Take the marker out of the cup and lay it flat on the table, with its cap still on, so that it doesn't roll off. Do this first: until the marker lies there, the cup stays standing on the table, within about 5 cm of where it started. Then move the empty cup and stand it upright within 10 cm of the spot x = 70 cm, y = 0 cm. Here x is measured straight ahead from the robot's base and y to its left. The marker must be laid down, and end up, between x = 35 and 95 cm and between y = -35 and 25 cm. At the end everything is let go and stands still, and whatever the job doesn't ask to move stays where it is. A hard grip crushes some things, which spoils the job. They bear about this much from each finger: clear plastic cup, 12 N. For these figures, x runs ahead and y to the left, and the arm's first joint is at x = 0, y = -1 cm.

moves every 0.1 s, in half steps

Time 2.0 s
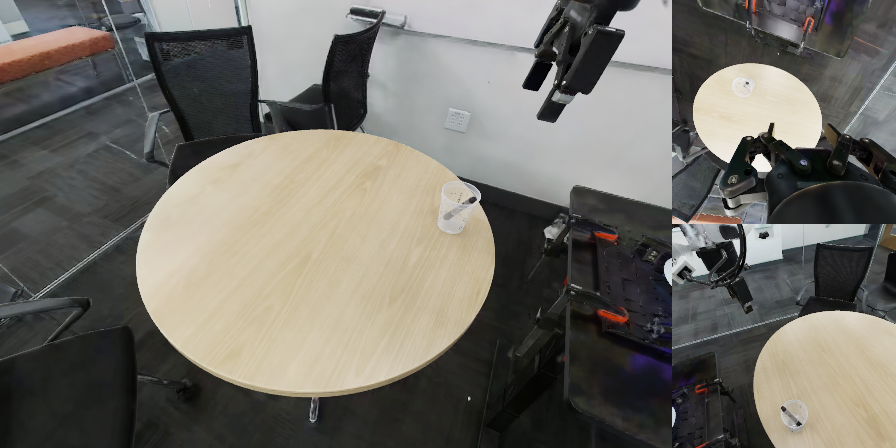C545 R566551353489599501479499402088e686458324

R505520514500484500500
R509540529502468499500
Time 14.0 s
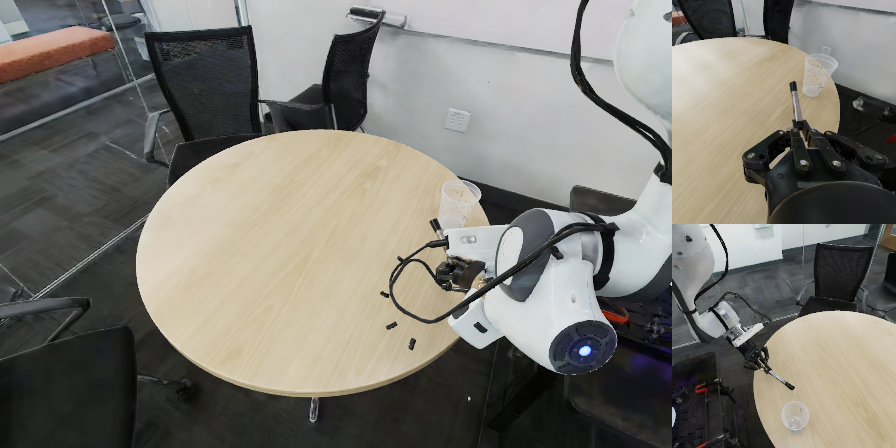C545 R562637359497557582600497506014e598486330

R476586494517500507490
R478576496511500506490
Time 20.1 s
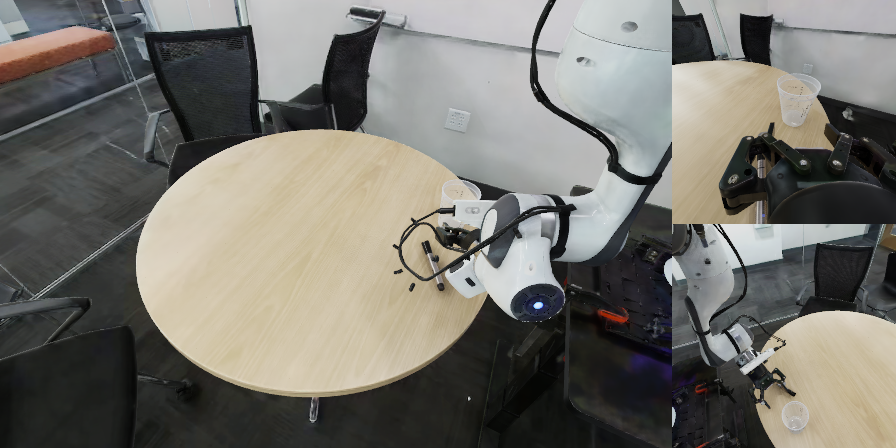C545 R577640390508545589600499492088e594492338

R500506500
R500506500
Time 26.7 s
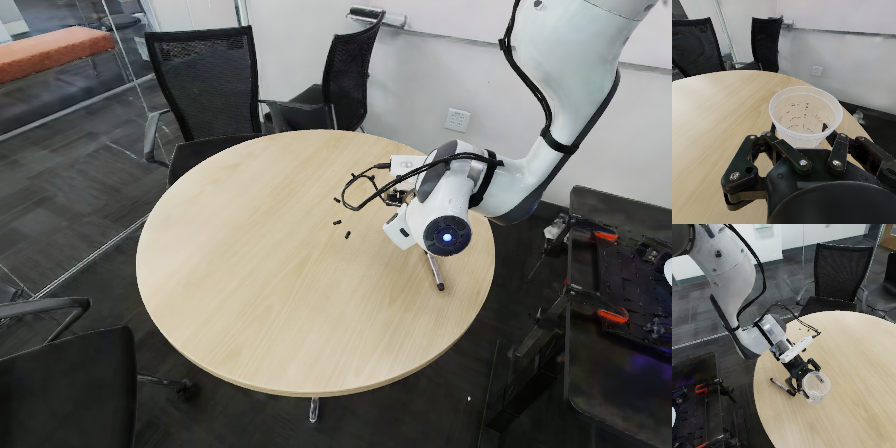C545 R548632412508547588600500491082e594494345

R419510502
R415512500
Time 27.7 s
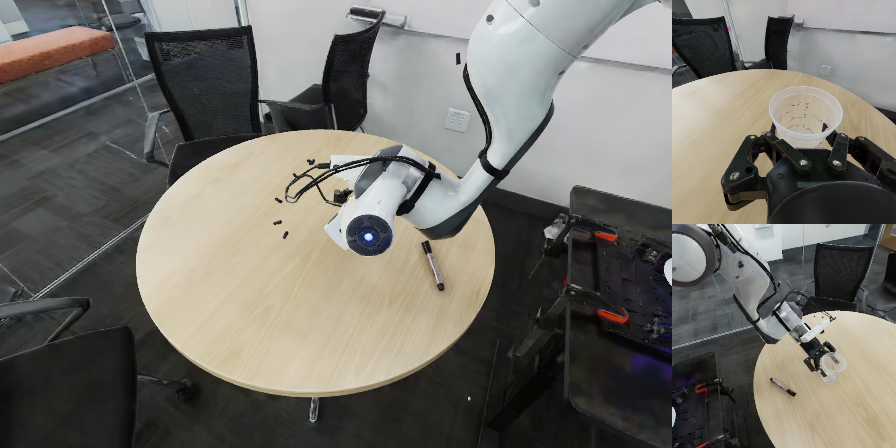C545 R519633412508548587600500491082e587508345

R405532501
R421530501
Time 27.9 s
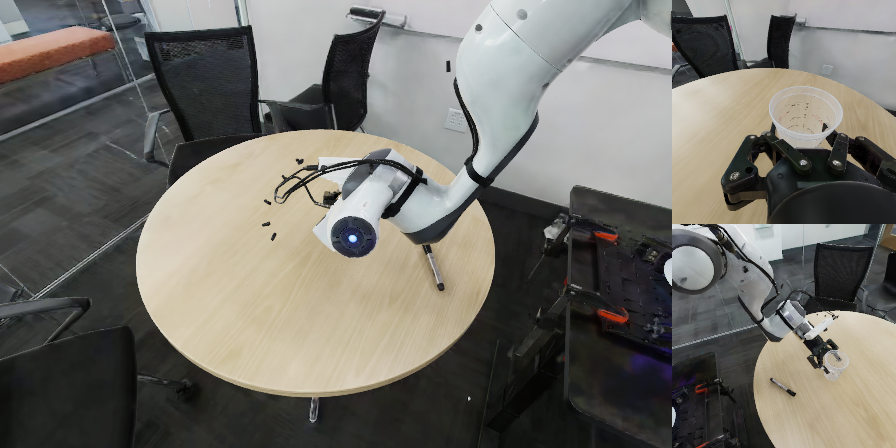C545 R514634412508548587600500491082e586512345

R443542499
R463550500
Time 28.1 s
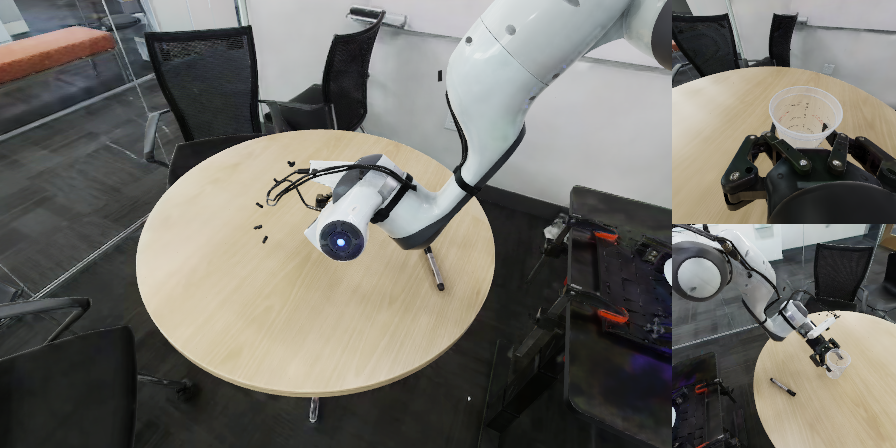C545 R510637412508548587600500491082e585516345

R475552498
R479548500
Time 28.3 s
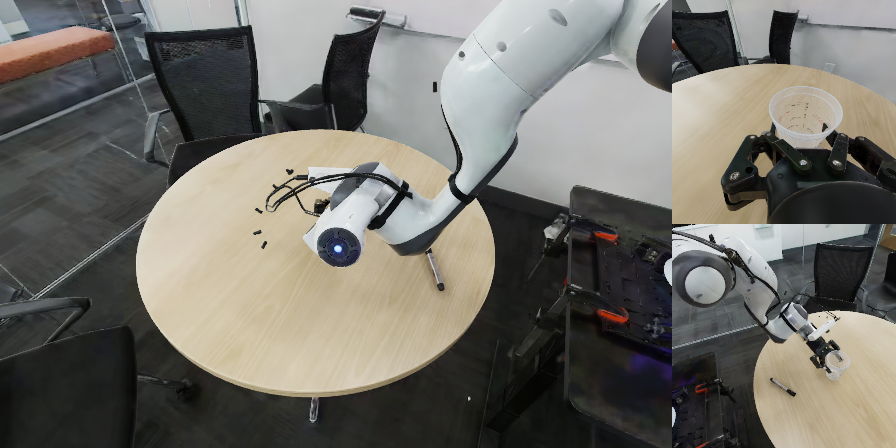C545 R510641412508548587600499491082e584520345

R480540499
R480530499
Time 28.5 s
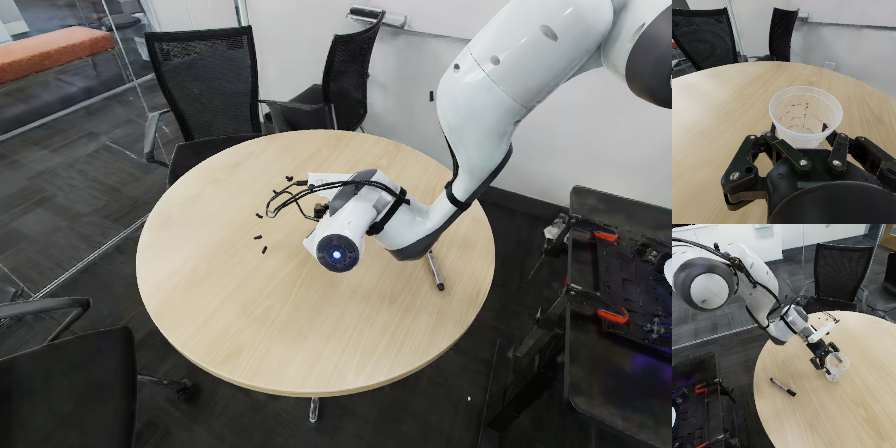C545 R510644412508548587600499491082e583523345

R480524499
R480522499
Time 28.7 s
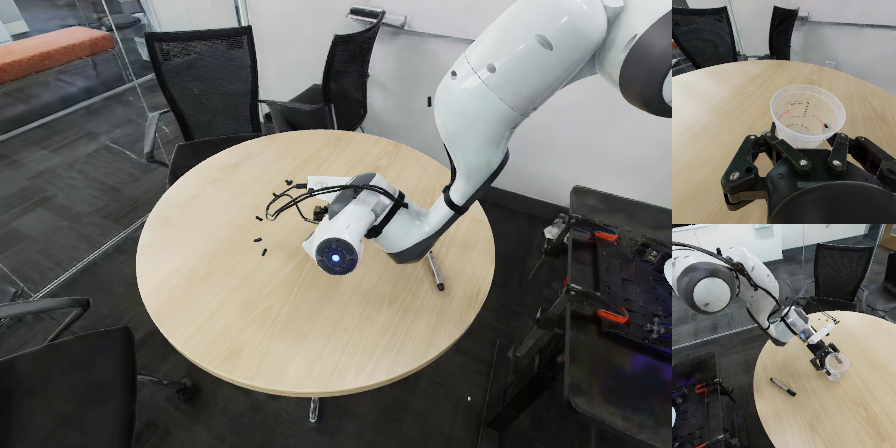C545 R509646412508548587600499491082e583525345

R483520499
R483522499
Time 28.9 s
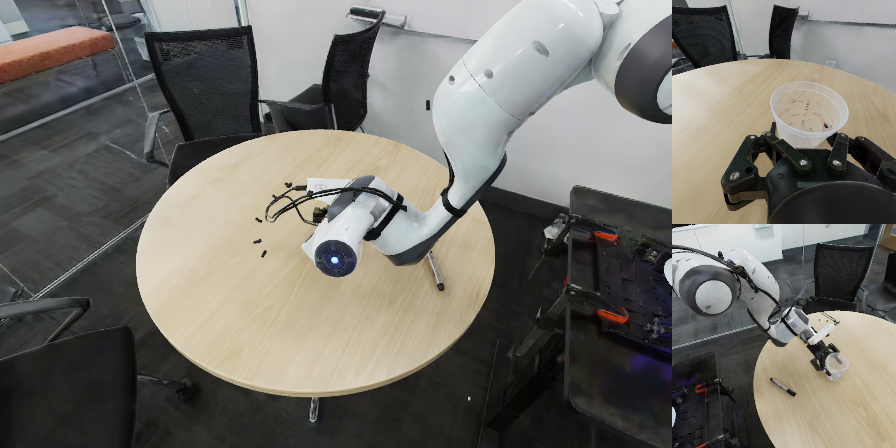C545 R509647412508548587600499491082e583526345

R486516499
R486510499503498500507
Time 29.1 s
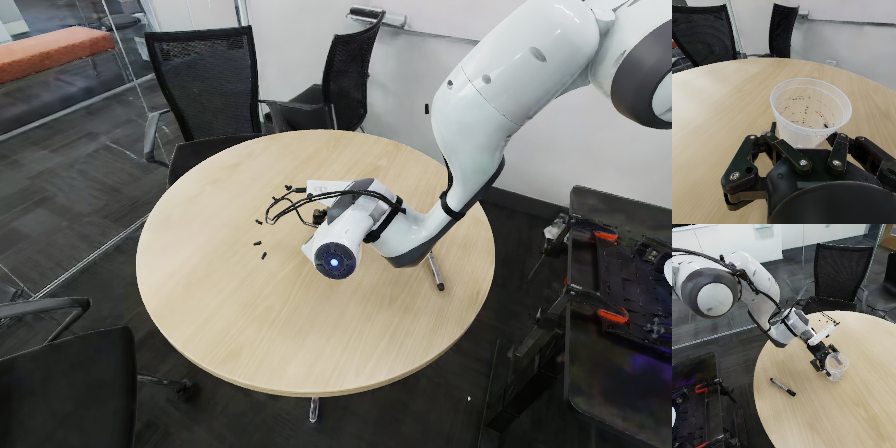C545 R509648412508548587600499491083e583528345

R486506499503498500507
R486502499503496500505
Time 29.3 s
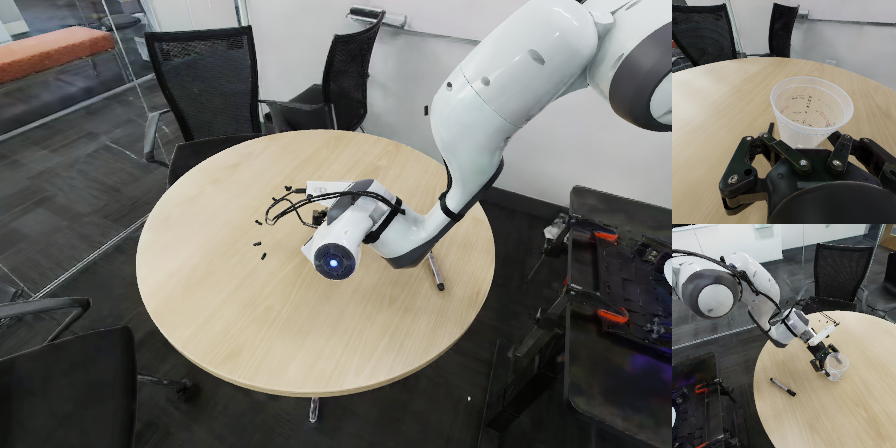C545 R509649412509548587600499491088e583528345

R486500499
R487502498
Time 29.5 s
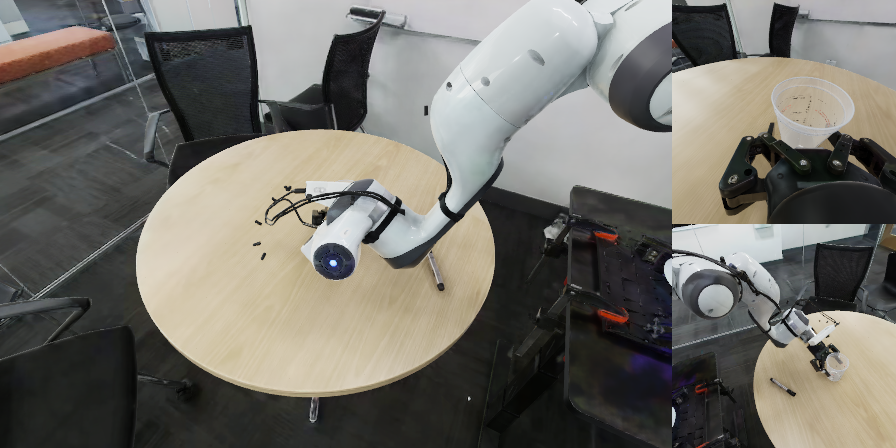C545 R508649412508548587600499491088e583528345

R489502499
R490500498
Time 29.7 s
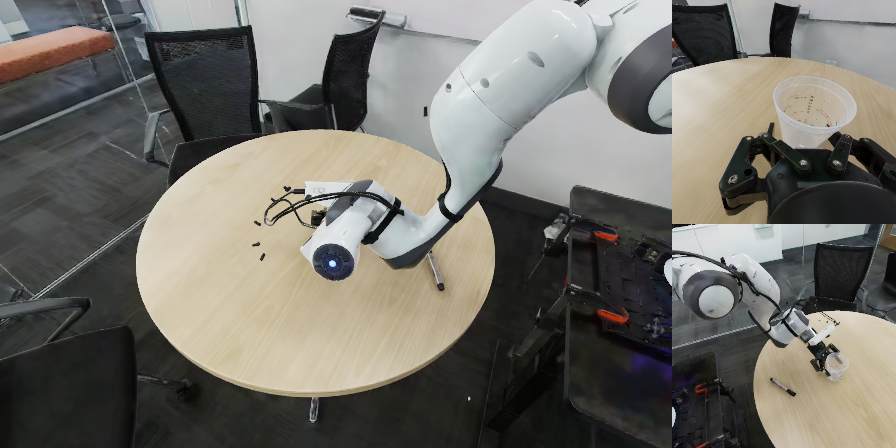C545 R508649412508548587600499491088e583529345

R493500498
R494498500
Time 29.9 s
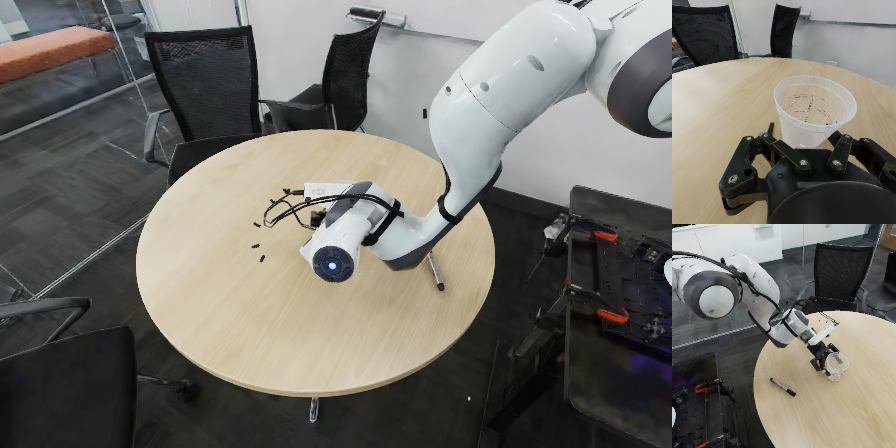C545 R507649412508547588600499492088e582529344

hold
hold
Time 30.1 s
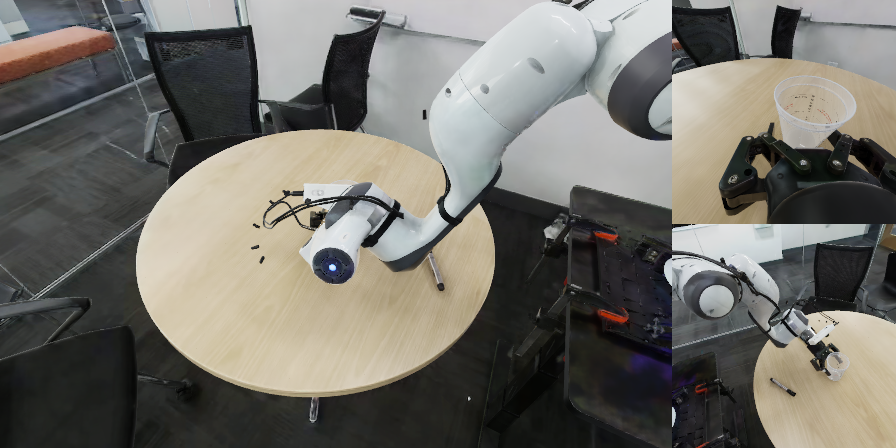C545 R507649412507547588600499492088e582530344

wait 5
R499498493
R500494484
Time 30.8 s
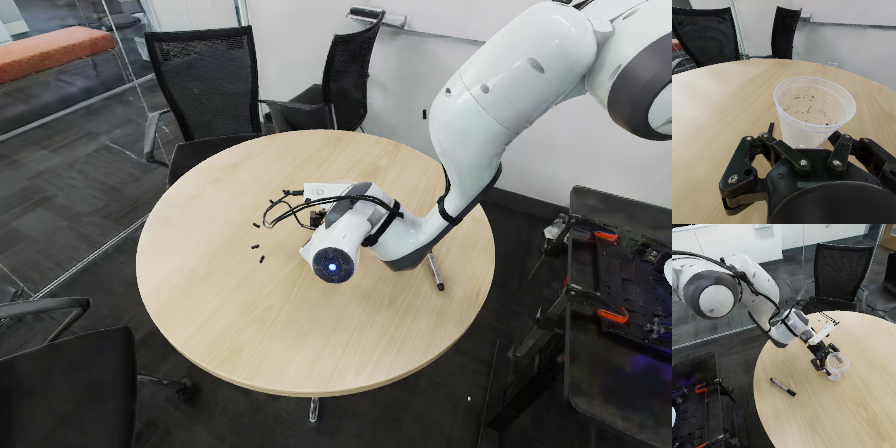C545 R507649412507546588600499492088e582530344

R499488474
R499482466
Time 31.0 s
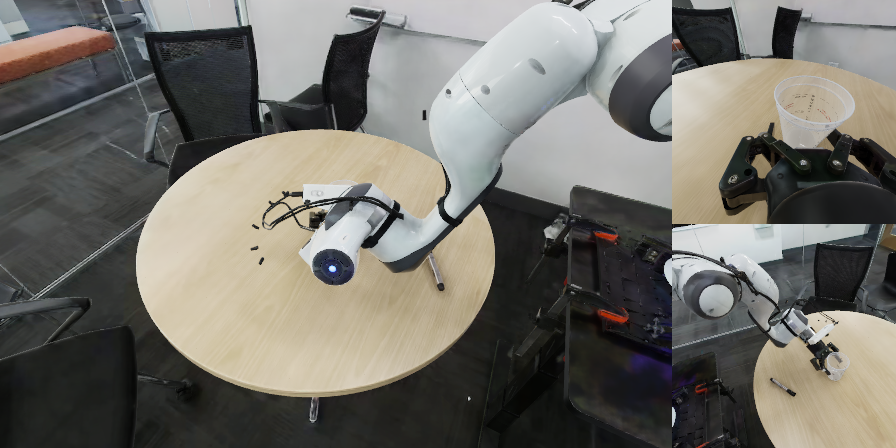C545 R506649410506546588600499493088e582530343

R500474455
R503466449
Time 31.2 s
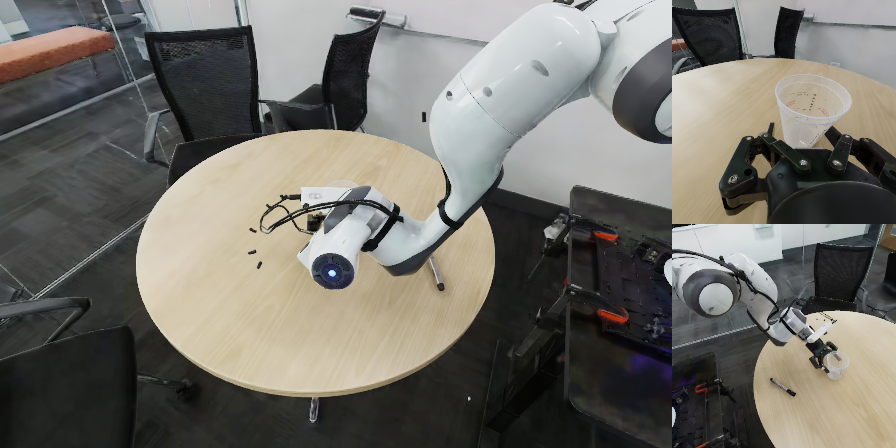C545 R505648408505547588600500495088e582529342

R507446432
R514428419498506501500
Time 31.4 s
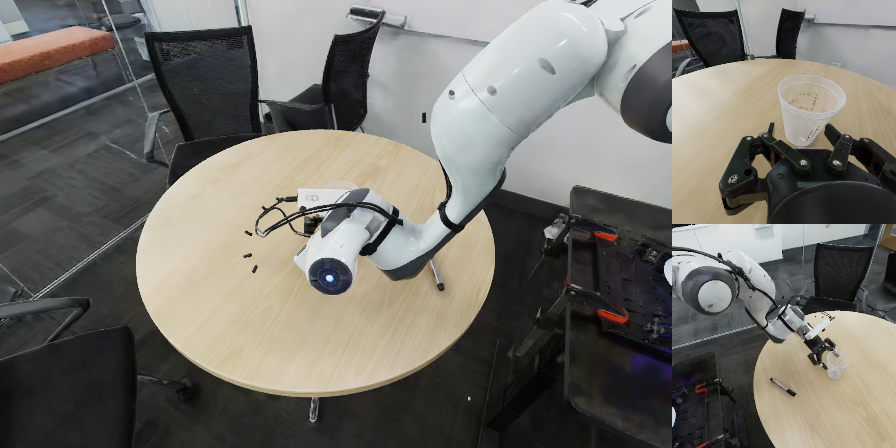C545 R503646404504546588600500495088e582528340

R518402402499506498500
R521382391499506498500
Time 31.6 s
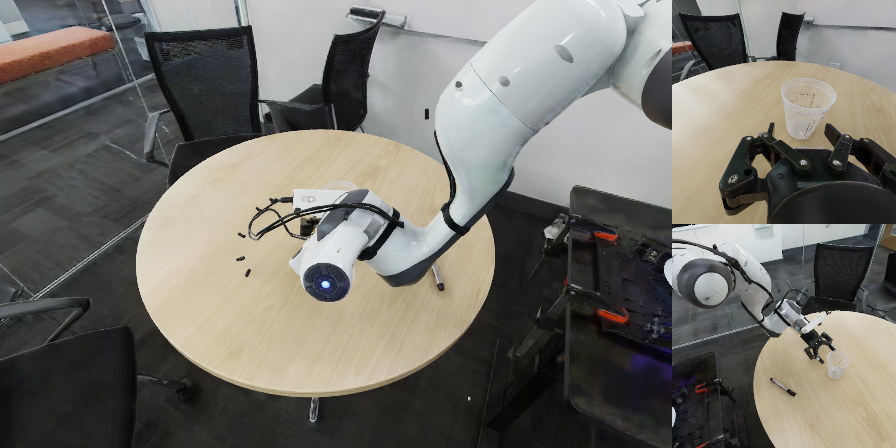C545 R502640397504546588600501495088e582524337

R527404418499506498500
R532434448497506497500
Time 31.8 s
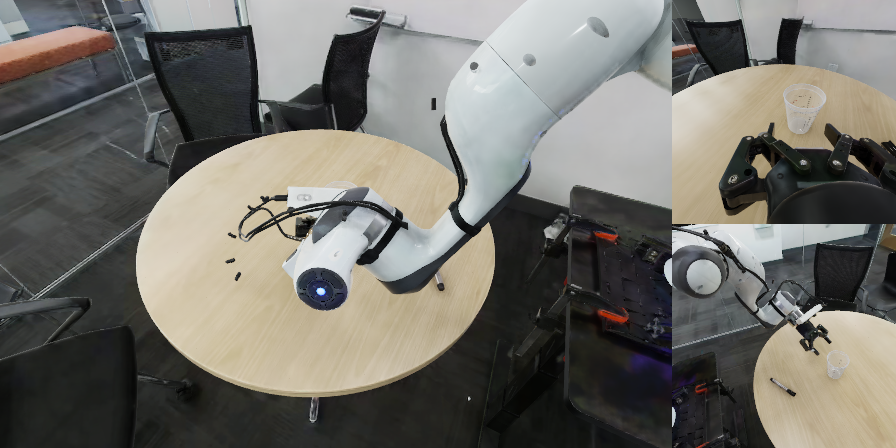C545 R500633390504546589600502494088e583519334

R537466481498504494500
R538486498498504494500
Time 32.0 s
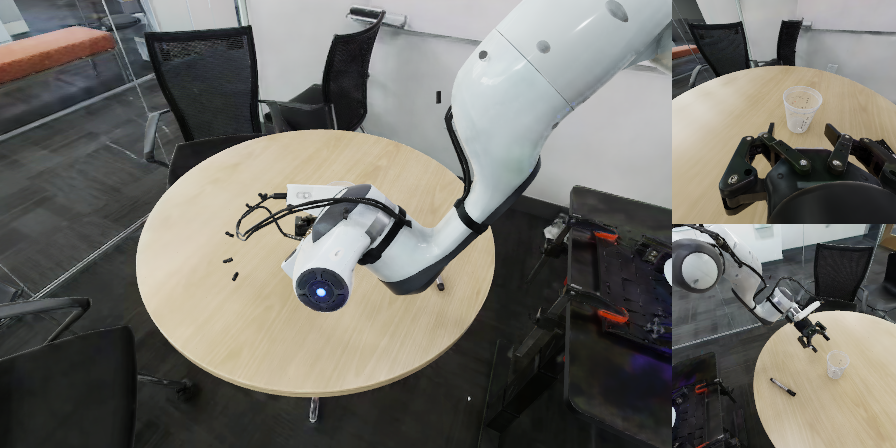C545 R501631389504546588600502494088e584516333

R537492502498504494500
R531490499499504496500
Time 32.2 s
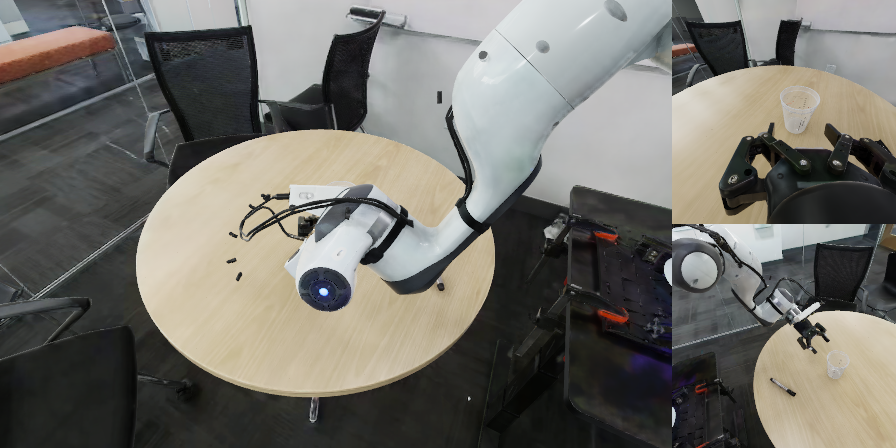C545 R503632389505546588600501494088e584516333

R524488497
R516488494
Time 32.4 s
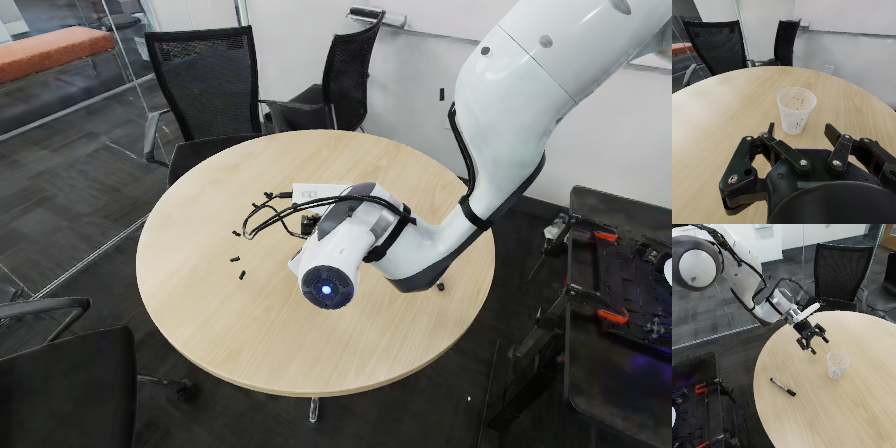C545 R504631389506546588600500493088e584514333

R509492495
R505496496
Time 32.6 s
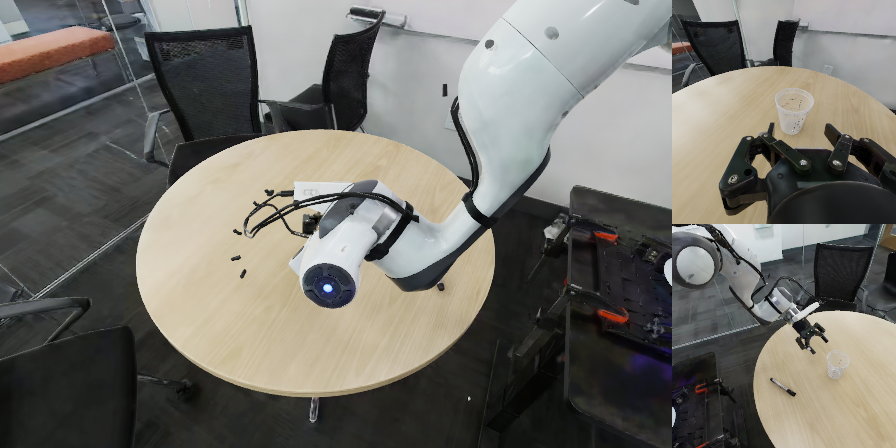C545 R505630389507547588600499493088e584513333

hold
R498504501
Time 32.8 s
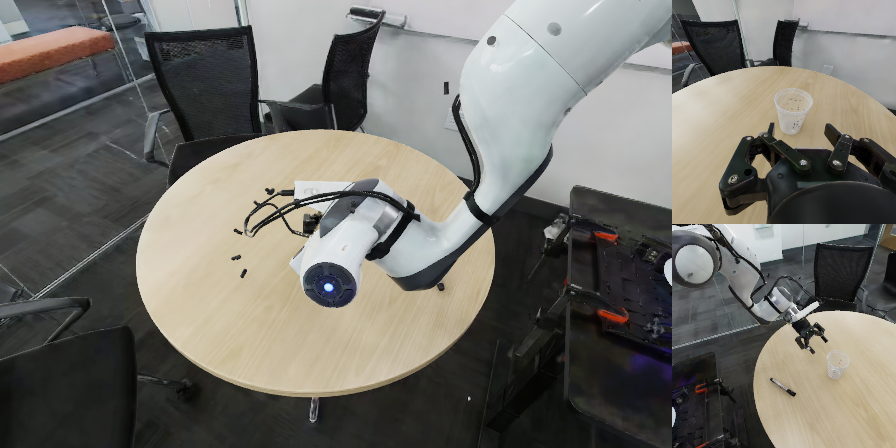C545 R505629389507547588600499492088e585512334

R498506501
R496504501
R496504501
R496504501
R496504501
R496504501
R496504501
R496504501
R496504501
R496504501
R494504500
R494504500
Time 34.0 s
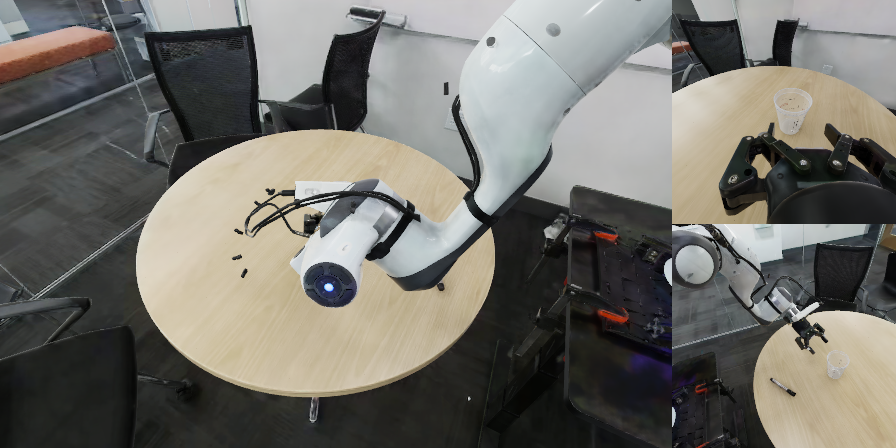C545 R506630389507547588600499492088e585513334

R494502500
R496502501
